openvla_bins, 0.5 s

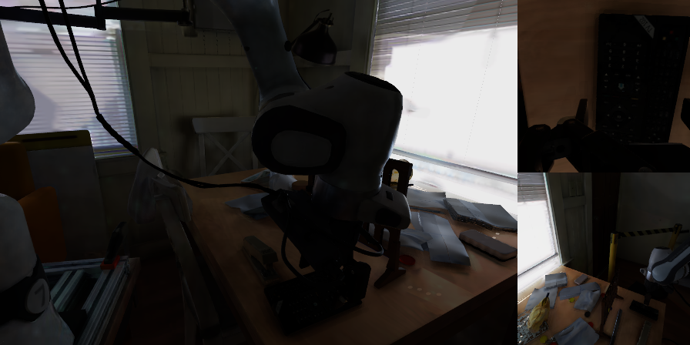R 105 195 493, -9 88 46, -45 -45 77, 88. Camera 392, 0 -95 -31

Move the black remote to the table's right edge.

125 145 133 128 136 130 255
